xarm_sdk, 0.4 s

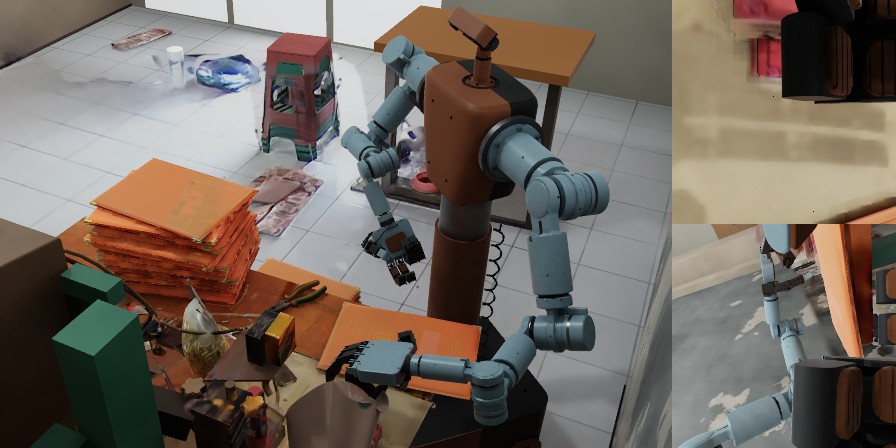R 241 79 44, 32 81 50, 58 -58 57, 57, tips -75 -69 112, -86 -136 118, -64 -150 116, -14 -82 62, 5 -92 53. L 450 461 48, -15 10 -98, 91 -37 -17, 128, tips -79 53 119, -110 196 99, -85 208 96, -12 82 61, 8 92 53. Camera 910 1474 1221, -28 -78 -56, -94 34 0
right.set_servo_cartesian([240.8, 79.4, 43.6, 49.1, -40.8, -172.4])
right.set_gripper_position(337)
right.move_thumb(-74.9, -69.2, 111.7)
right.move_index(-85.6, -135.6, 118.4)
right.move_middle(-63.9, -150.4, 116.0)
right.move_ring(-14.0, -81.6, 62.0)
right.move_little(5.5, -91.8, 53.2)
left.set_servo_cartesian([449.8, 461.2, 48.0, -170.0, -2.1, 67.3])
left.set_gripper_position(739)
left.move_thumb(-79.4, 53.1, 119.1)
left.move_index(-110.0, 196.2, 99.5)
left.move_middle(-84.6, 207.6, 96.0)
left.move_ring(-12.0, 82.3, 61.0)
left.move_little(8.3, 91.7, 52.8)

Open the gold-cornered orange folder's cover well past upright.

right.set_gripper_position(343)
right.move_ring(-14.0, -81.4, 61.6)
right.move_little(5.5, -91.7, 52.9)
left.set_servo_cartesian([443.1, 446.6, 20.8, -169.7, -2.2, 66.4])
left.set_gripper_position(737)
left.move_little(8.3, 91.7, 52.9)
